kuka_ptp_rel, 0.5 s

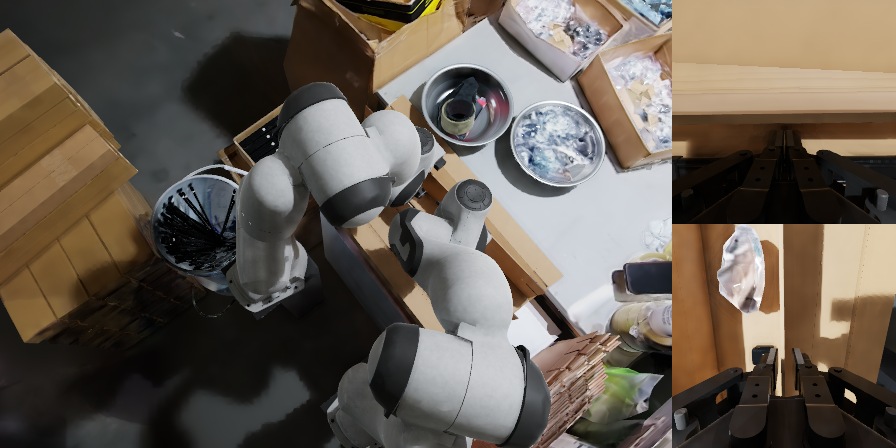R joints 25 -2 7 -154 0 152 76, 347 3 82, 0 -1 -100, -100 -3 0, 14. L joints -35 13 21 -157 -28 172 -32, 398 173 2, 7 0 -100, 3 -100 1, 1. Camera -32 -59 1249, 16 21 -96, 79 -62 0

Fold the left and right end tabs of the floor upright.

R: PTP_REL {A1 -2.03, A2 -9.34, A3 -7.95, A4 -3.18, A5 1.01, A6 -4.93, A7 -36.09}
R: GRIP(19.7)
L: PTP_REL {A1 -5.61, A2 -8.33, A3 14.12, A4 -2.45, A5 14.78, A6 -5.26, A7 -5.86}
L: GRIP(16.3)
